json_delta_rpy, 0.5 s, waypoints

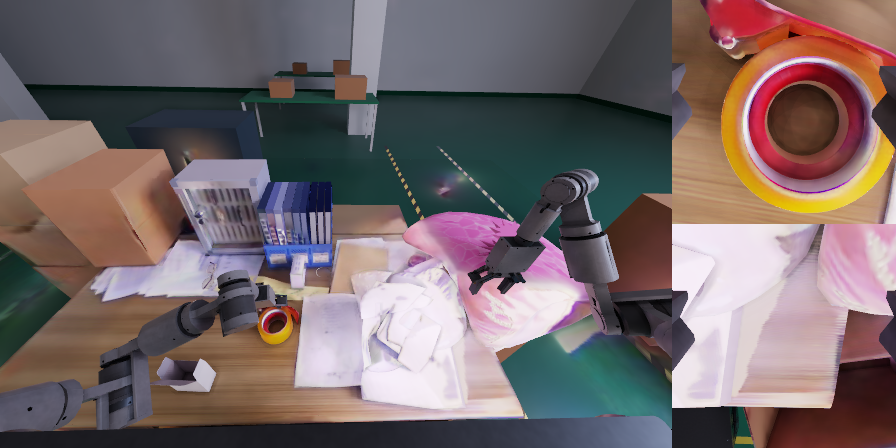R 493 -474 225, -2 1 -100, 2 -100 -1, 74. L 513 207 116, 37 6 -93, 15 -99 0, 73. Base. Camera 103 -2 812, 77 -3 -64, -2 -100 2

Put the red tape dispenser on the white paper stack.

{"right": {"position": {"x": 0.3, "y": 0.2, "z": 0.0}, "rotation": {"roll": 0.0, "pitch": -0.1, "yaw": 0.0}}, "left": {"position": {"x": -18.1, "y": 25.1, "z": -34.2}, "rotation": {"roll": -1.0, "pitch": 11.7, "yaw": 0.4}, "grip": 1.00}, "base": {"forward": -0.2, "left": 0.3, "turn_left": 0.0}}
